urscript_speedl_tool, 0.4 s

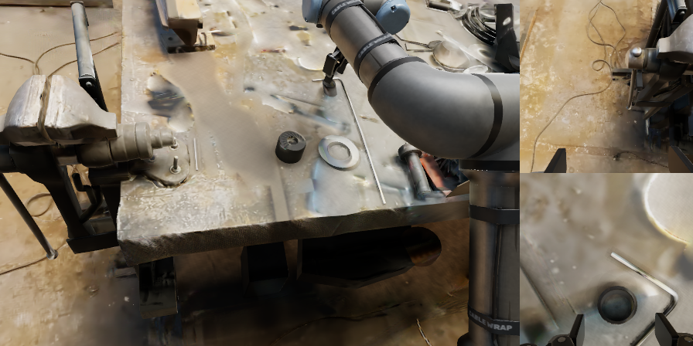R 314 655 848, 0 100 0, 66 0 75, 65. L -454 337 169, -16 88 45, 95 0 33, 88. Camera 712, 12 80 58, 99 -15 0

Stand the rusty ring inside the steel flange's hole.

speedl(in_tool([0.006, -0.001, 0.019, 0.00, 0.00, 0.00]), a=5) # right
rq_move(64) # right
speedl(in_tool([0.000, 0.000, 0.000, 0.00, 0.00, 0.00]), a=5) # left
rq_move(0) # left
